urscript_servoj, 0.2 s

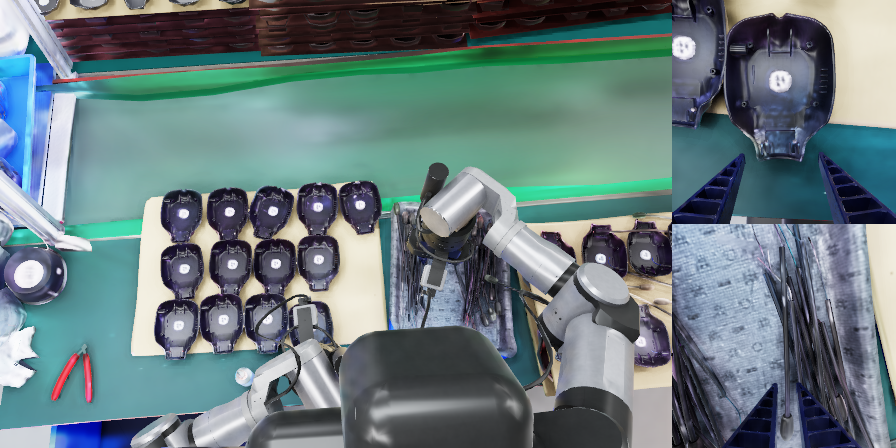R joints -57 -37 51 -72 -64 86 150, 397 -165 45, -16 5 -99, 33 94 0, 17. L joints -15 26 -54 -131 4 105 21, 219 89 52, 31 2 -95, 8 -100 1, 63. Camera 59 56 1223, 35 -2 -94, -8 -100 0
servoj([-1.0009, -0.6445, 0.8838, -1.2580, -1.1214, 1.4964, 2.6127]) # right
rq_move(212) # right
servoj([-0.2653, 0.4587, -0.9489, -2.2778, 0.0663, 1.8400, 0.3668]) # left
rq_move(99) # left

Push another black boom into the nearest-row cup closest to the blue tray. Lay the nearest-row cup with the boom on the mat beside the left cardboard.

servoj([-0.9762, -0.6244, 0.8380, -1.2441, -1.0937, 1.5143, 2.5912]) # right
rq_move(222) # right
servoj([-0.2571, 0.4686, -0.9573, -2.2674, 0.0612, 1.8135, 0.3692]) # left
rq_move(98) # left
